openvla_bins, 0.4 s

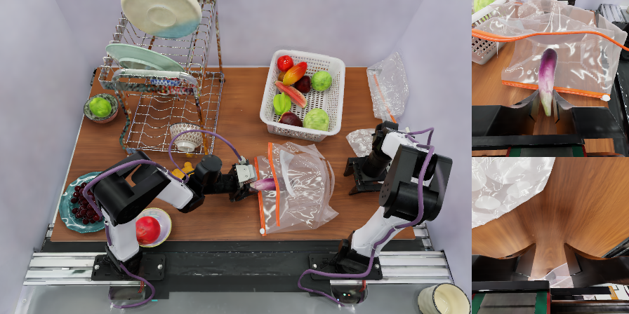R 374 85 1032, 2 52 86, 5 85 -52, 64. L 58 91 992, 92 -2 39, 21 87 -44, 26. Camera 954, 1 -49 -87

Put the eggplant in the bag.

127 128 128 128 127 128 190 128 128 128 128 128 128 0
